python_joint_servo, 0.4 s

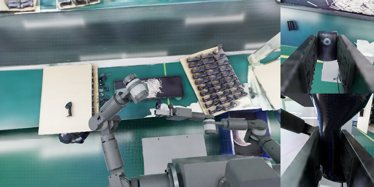R joints 138 -94 -1 78 56 18 -97, 322 186 194, 14 97 19, 2 19 -98, 17. L joints 6 75 -35 -80 -78 122 -69, 411 311 161, -2 -1 -100, 15 -99 0, 18. Camera 168 293 1139, 27 -2 -96, -8 -100 0
right.servo_j([2.415, -1.634, -0.012, 1.359, 0.971, 0.306, -1.688])
right.gripper.move(0.017)
left.servo_j([0.107, 1.312, -0.616, -1.399, -1.363, 2.130, -1.203])
left.gripper.move(0.018)

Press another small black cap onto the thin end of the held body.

right.gripper.move(0.000)
left.servo_j([-0.183, 1.574, -0.508, -1.342, -1.547, 2.261, -1.222])
left.gripper.move(0.006)
